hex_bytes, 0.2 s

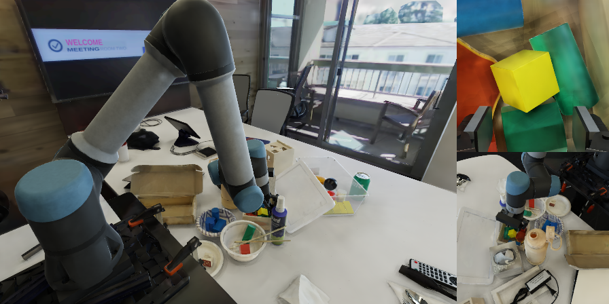R 119 589 664, 15 99 8, 94 -12 -33, 48. Camera 645, -1 44 90, 100 2 0

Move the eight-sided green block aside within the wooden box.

7FB7FE8188008008006EC
